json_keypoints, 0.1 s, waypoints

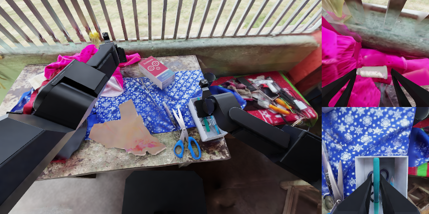R 499 -150 219, 38 9 -92, 24 -97 1, 18. L 796 278 233, 58 21 -79, 34 -94 -1, 79. Base. Camera 220 23 718, 50 0 -86, 0 -100 0
{"right": {"points": [453.1, -160.3, 329.0, 494.4, -131.4, 218.4, 503.4, -168.4, 218.6]}, "left": {"points": [726.7, 252.1, 327.1, 812.9, 231.2, 232.4, 779.8, 324.0, 233.1]}, "base": [0.0, 0.0, 0.000]}

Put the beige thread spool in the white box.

{"right": {"points": [460.5, -155.1, 375.7, 501.6, -125.6, 265.1, 510.9, -163.7, 265.4]}, "left": {"points": [726.5, 251.8, 327.8, 808.0, 242.2, 232.7, 782.9, 312.0, 233.0]}, "base": [0.0, 0.0, 0.001]}
